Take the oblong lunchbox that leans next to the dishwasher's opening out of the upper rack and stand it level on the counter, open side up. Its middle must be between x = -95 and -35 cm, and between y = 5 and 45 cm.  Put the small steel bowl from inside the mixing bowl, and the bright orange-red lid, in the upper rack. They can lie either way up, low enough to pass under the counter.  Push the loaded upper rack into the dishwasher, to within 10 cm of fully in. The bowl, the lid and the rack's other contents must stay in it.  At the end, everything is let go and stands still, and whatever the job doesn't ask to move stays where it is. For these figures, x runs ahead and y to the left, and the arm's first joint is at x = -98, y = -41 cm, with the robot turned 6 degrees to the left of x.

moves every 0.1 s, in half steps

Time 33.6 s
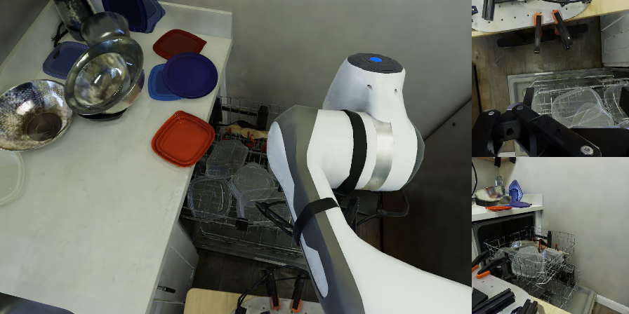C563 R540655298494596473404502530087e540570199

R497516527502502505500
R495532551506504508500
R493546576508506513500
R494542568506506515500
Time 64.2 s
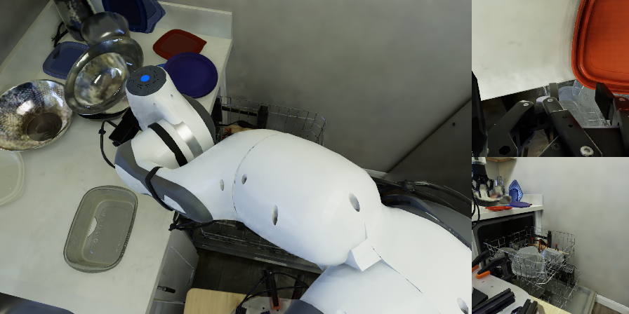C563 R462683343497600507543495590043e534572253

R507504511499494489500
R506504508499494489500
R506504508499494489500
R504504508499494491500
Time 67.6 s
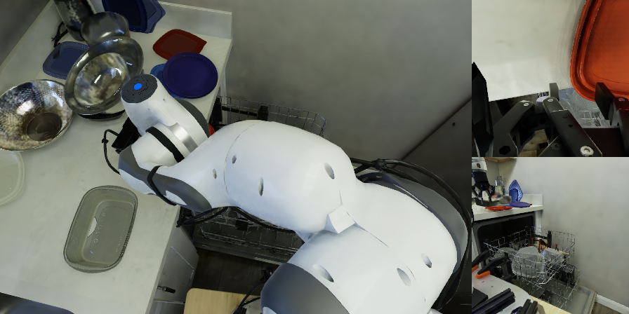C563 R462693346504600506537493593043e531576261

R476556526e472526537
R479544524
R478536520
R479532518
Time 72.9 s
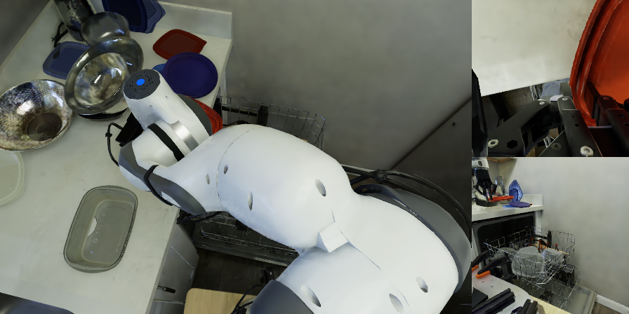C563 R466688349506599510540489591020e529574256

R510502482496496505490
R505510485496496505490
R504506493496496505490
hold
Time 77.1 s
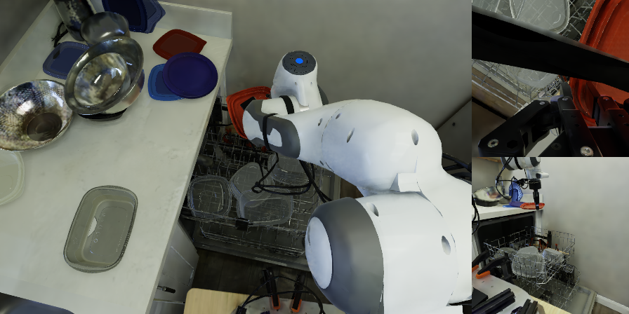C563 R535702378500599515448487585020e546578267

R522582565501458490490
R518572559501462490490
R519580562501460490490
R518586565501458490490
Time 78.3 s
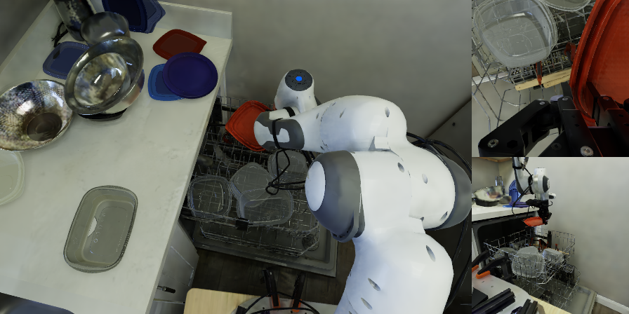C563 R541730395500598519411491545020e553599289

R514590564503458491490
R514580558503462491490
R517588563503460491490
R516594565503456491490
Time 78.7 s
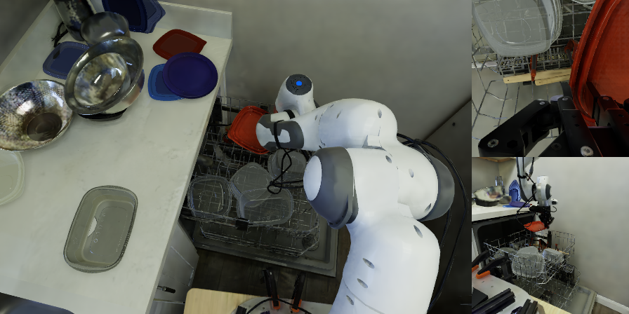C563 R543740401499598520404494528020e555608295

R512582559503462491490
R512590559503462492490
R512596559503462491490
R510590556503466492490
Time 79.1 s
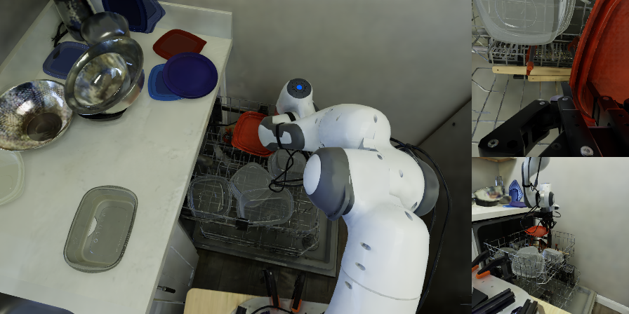C563 R545750407498598521401496511020e557618299

R508594545503474492490
R505590535502482494490
R504584527502488494490
R500572523501492496490
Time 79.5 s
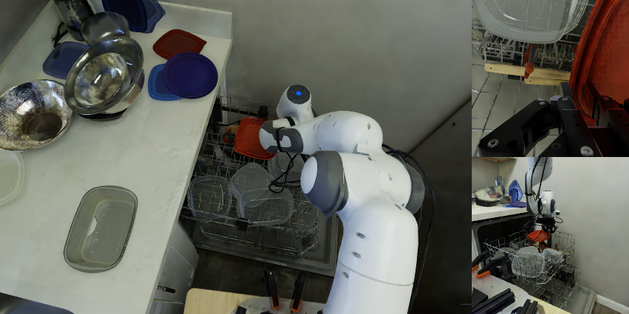C563 R546760409498598521400497504020e558628302

R499562521501494496490
R498554518502494494490
R499546516502494494490
R497544514502494494490
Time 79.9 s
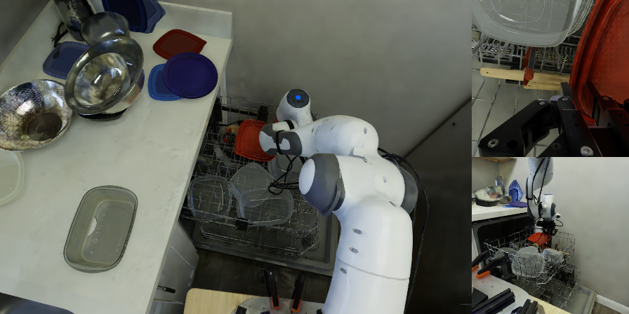C563 R546765410497598521400496504020e559633303

R497538514502494494490
R497538514502494494490
R496538511502494494490
R496536511502494494490
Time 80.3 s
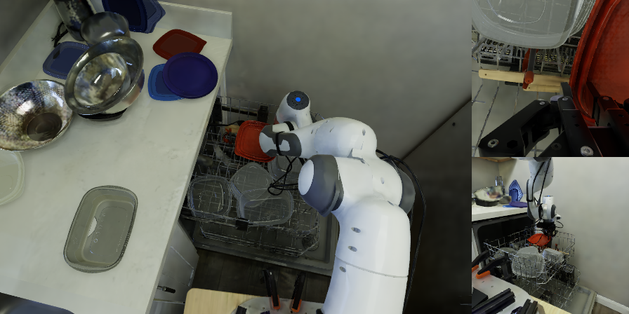C563 R546767410497598521400496504020e559635304

R496532511500494494490
R496530511500494494490
R496526511500494494515
R497526509500494494515
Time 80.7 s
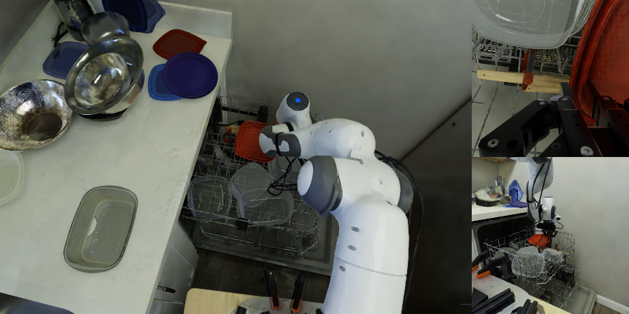C563 R546768411497598522400496504023e559637304

R497524508500494494515
R496524505500494494508
R496524505500494494500
R496524505500494494500
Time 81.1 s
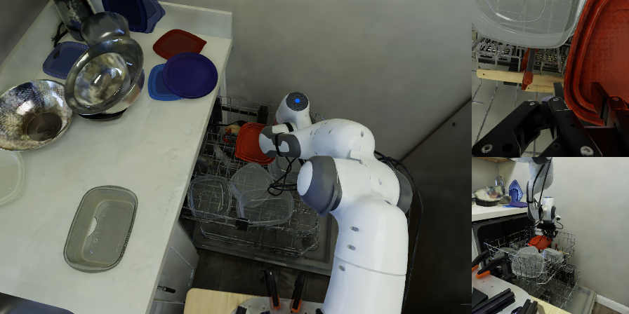C563 R546769411497598522400496502034e559637304

R496522505500496494500
R498516506
R502508505
R506500502
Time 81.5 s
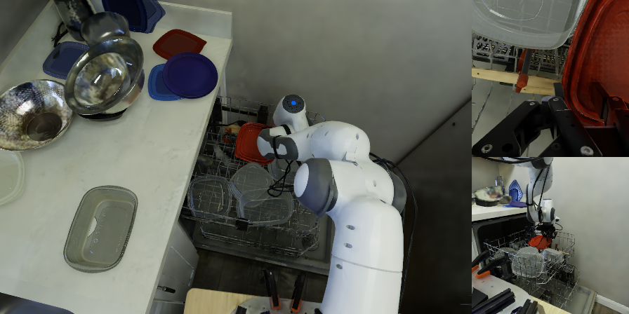C563 R545772412498597522400498500034e558640305

R508496501
R505494498
R504496495
R500498494
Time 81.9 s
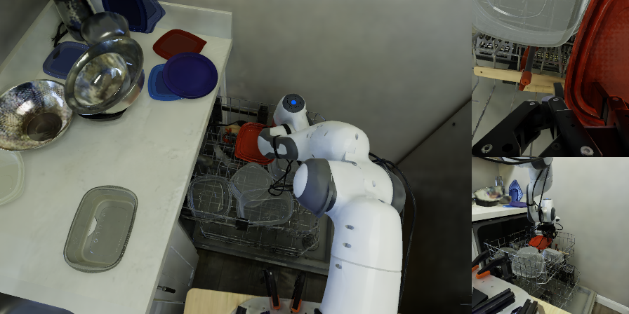C563 R546772412499597522400499501034e557641305

R500498494
R499496496
R499496496
R499496496
R501496496
R501496496
R501496496
R499496496
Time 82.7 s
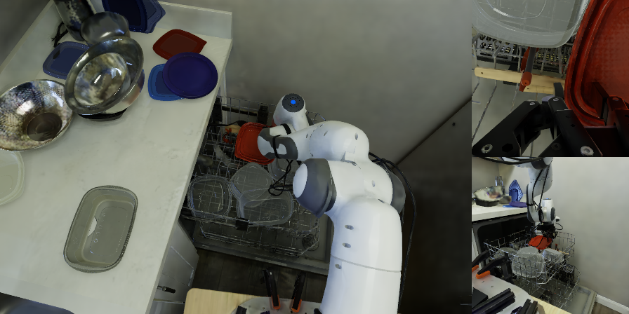C563 R546771412499598522400499501034e557640305

R499498496
R499500496
R499500496
hold
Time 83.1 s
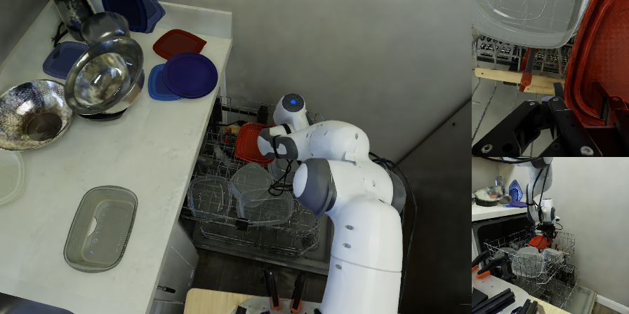C563 R546771412499598522400499501034e557640305

hold
hold
hold
hold
R500454500
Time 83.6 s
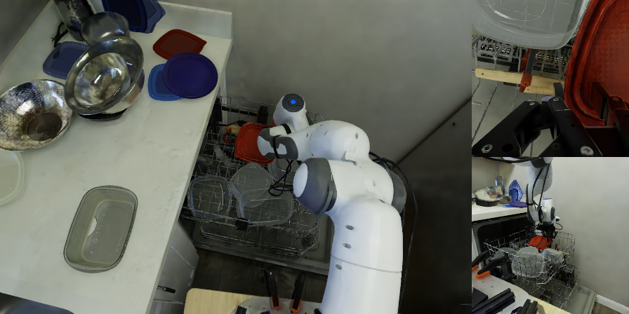C563 R546771412499598521400499501034e557638304

R500408500
R491366490503498499500
R482342479
R462340455503494499500
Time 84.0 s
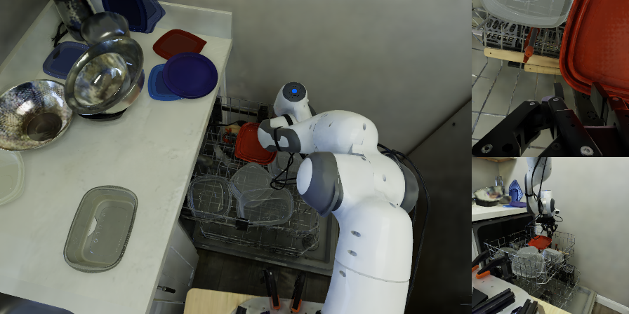C563 R545754414501597525400501500034e557627302

R449346440505492498500
R440356429508490496500
R437360425511488498500
R434360429513488498500
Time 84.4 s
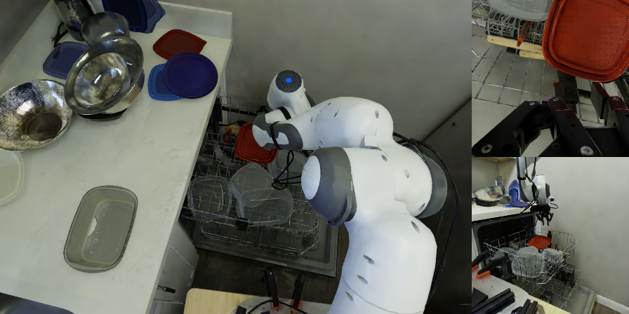C563 R537733407502596528400503496034e554607294

R435360431514488496500
R436358434514488496500
R435356437514488496500
R430358440516486497500
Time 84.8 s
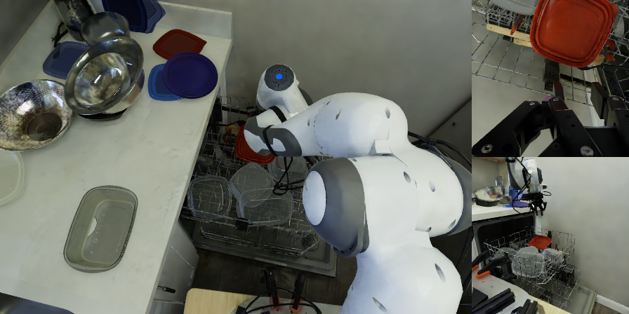C563 R528713399502594534401506491034e550590282

R428358444516486495500
R421364447516486495500
R415368452516486495500
R402376458516486495500
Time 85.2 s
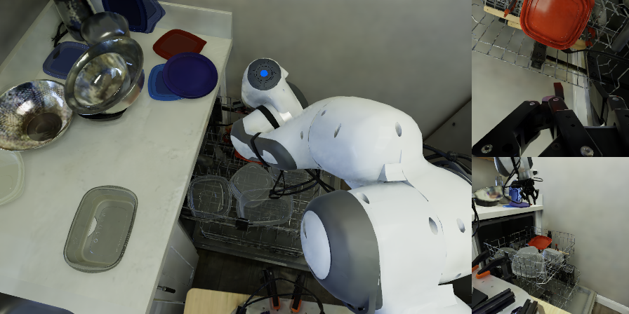C563 R516693392502591541401509486034e545579269

R397382462515486493500
R388390470515488493500
R381398478513488492500
R386416486513490492500
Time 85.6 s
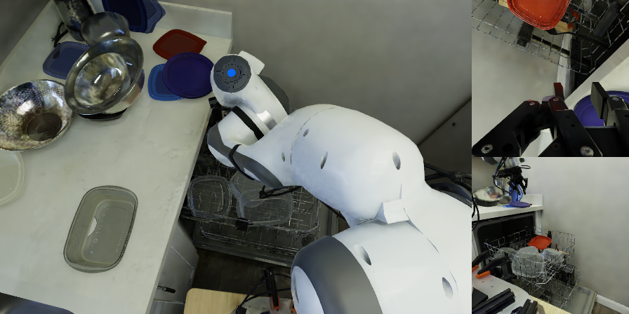C563 R500677387503587548403514481034e540573259

R396432496511490493500
R403444507510492495500
R427460515508494496500
R425466521508494496500
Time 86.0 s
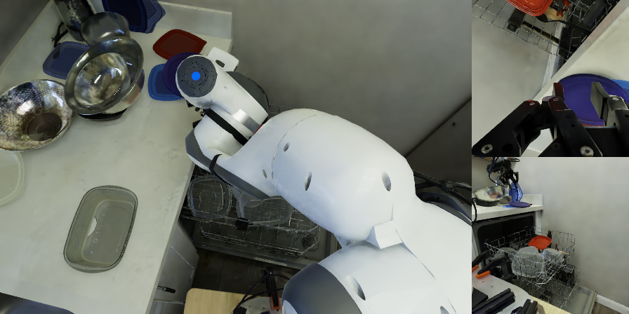C563 R488669385504585553404518478034e537572255

R416468524508492496500
R400464525508492496500
R413474525505494498500
R407478530505494498506
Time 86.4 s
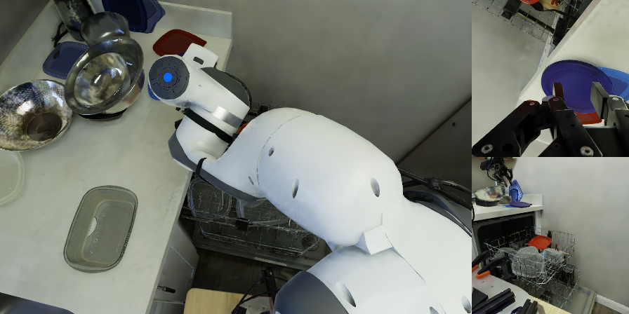C563 R478664384505583556405521477035e535572255

R402482532505492498506
R390482536507492498500
R406488533504494499500
R404488535504494499500
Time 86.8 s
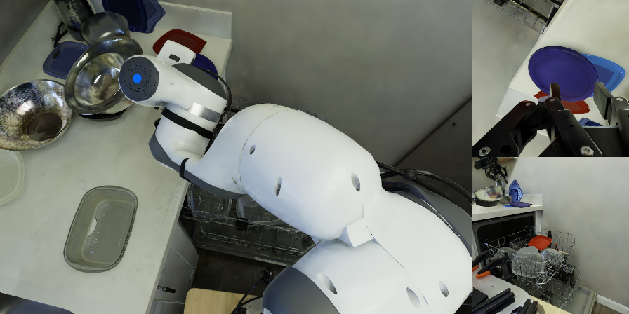C563 R467661385506581559406524476041e532574258

R399486535505492498500
R388482536507492498500
R404486533504494499500
R400486531504494499500
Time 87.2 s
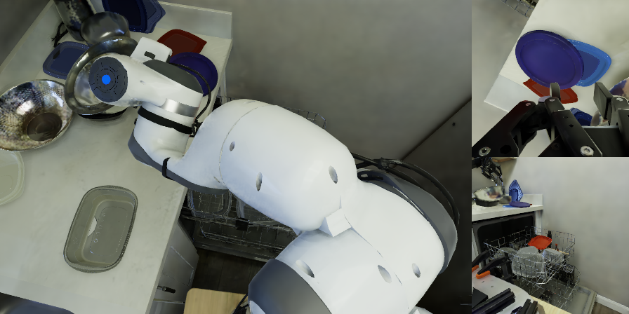C563 R457658386506579561407527474041e529576261

R398486533505492498500
R387484533505492498500
R403490530504494499500
R399490531504494499500
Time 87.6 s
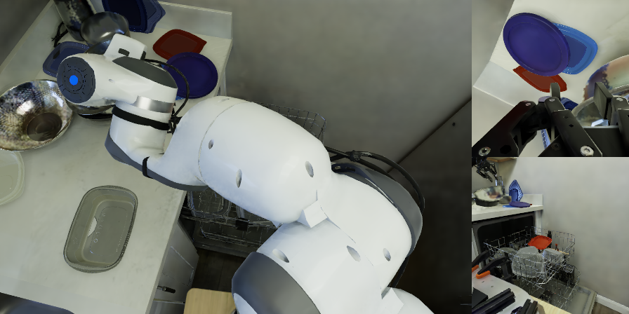C563 R445655387506576564409530473041e524580265

R395488534504494499500
R391486534505492498500
R403490530503494499500
R410494528503494499505
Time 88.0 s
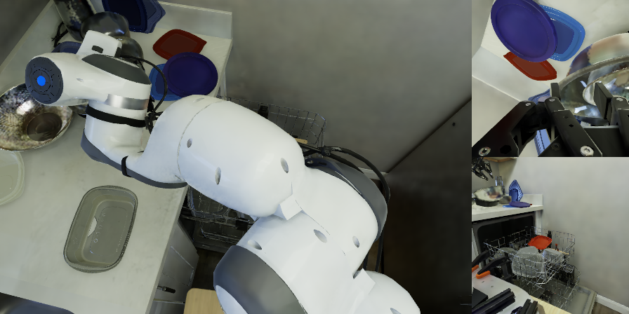C563 R435652389506574567410533472041e519583268

R420498530503494499505
R426498530503494499500
R433500528
R441502524
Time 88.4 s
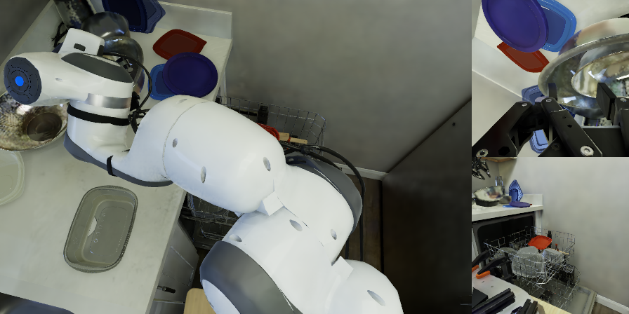C563 R427650390506573569410534472046e515587271

R448502522
R452504522500494500500
R455504520501494498500
R457504521501494498500
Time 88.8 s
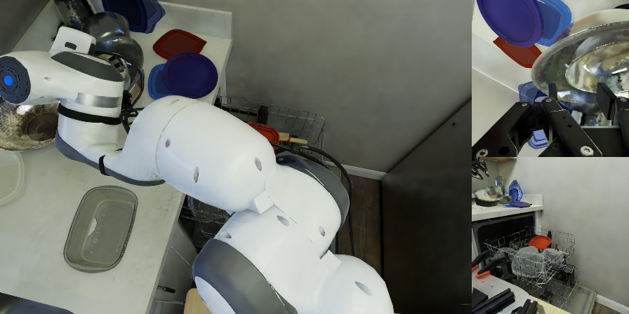C563 R423649391506572569410534472046e513590272

R457504519499494497500
R462506519499494497500
R469508517499494497500
R475510517499494497500
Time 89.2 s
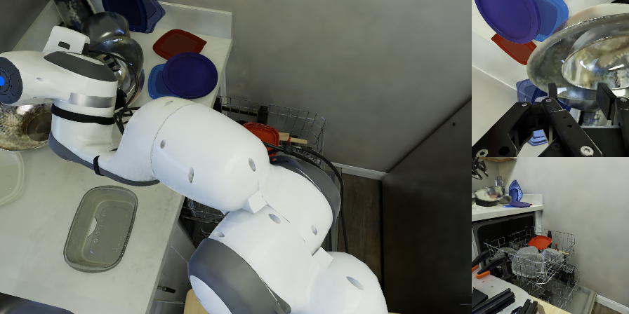C563 R421648391506571570410535472046e511591272

R478510516496494499500
R480508516496494499500
R480508516496494499500
R480508514498494499500
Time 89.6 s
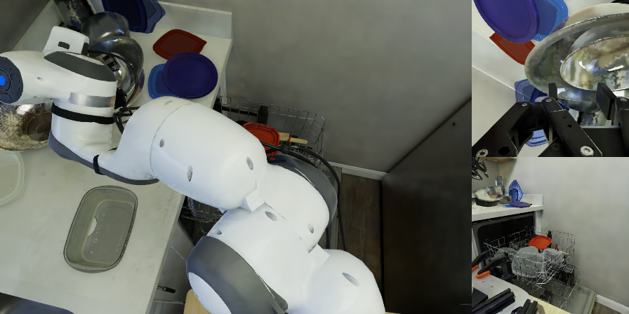C563 R420650392506572570411535471046e510593273

R483502511
R487496506
R493490502
R498490499
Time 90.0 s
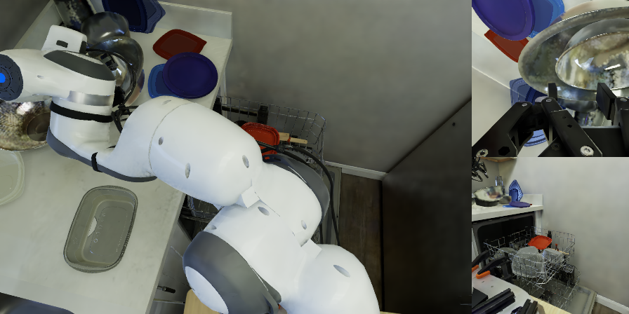C563 R418650393505572570412535469046e509595275

R501494496
R504498495
R504502495
R506502496
R506502496
R506502496
R504502495
R504502495
R504502495
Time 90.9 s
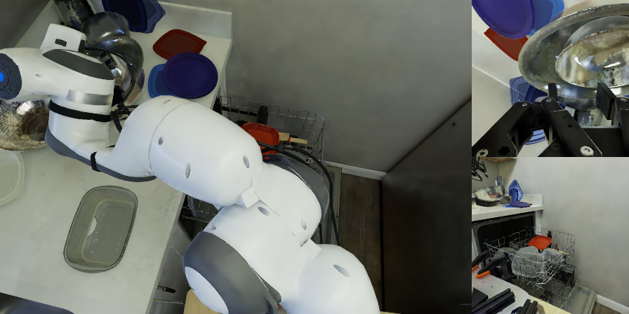C563 R417650393504572570411535469046e509595275

R504502495
R503500497
R505498498
R504496499
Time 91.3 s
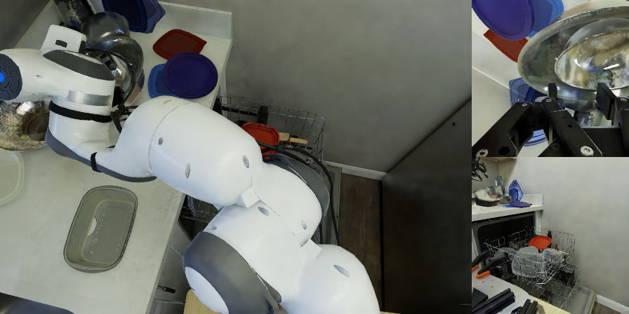C563 R417650393504572569412535469046e509595275

R503496499
hold
hold
hold
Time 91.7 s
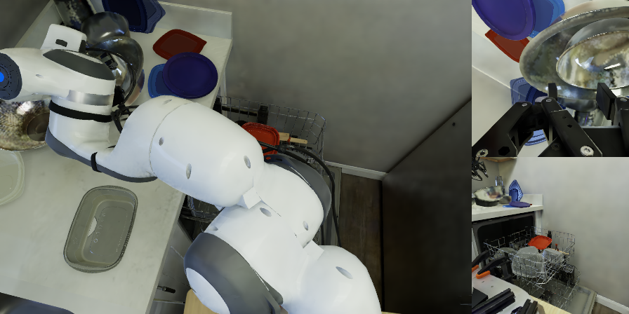C563 R418649393505572569411535469046e509594275

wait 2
R502516526501506504500
R501532551499510508500
R501544570500512513500
R497556590501514515500
R489562600500514519500
